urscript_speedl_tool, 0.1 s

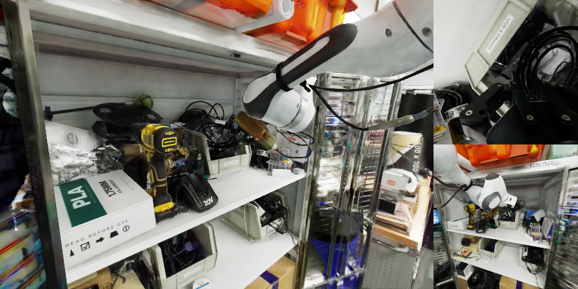R 65 145 758, -46 67 58, -80 -60 6, 25. Camera 286, 1 21 98, 100 -3 0

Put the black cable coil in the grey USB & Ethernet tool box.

speedl(in_tool([-0.008, 0.007, 0.026, 0.00, 0.00, 0.00]), a=5)
rq_move(255)
